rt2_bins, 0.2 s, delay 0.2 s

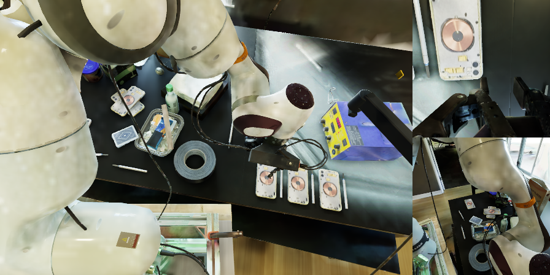R 280 -401 92, 0 1 -100, 20 98 1, 36. Camera -10 -188 809, 44 -3 -90, 0 -100 4

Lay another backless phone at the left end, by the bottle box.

0 151 171 136 129 128 121 96
